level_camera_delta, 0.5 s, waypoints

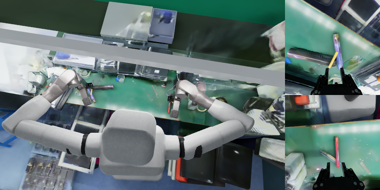R 213 1056 296, 0 100 1, -97 0 24, 32. L -377 1041 387, -2 99 13, -93 3 -37, 32. Camera 1139, 0 95 31, 100 0 0

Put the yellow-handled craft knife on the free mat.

R500500500500500500499 L497511488510560505489
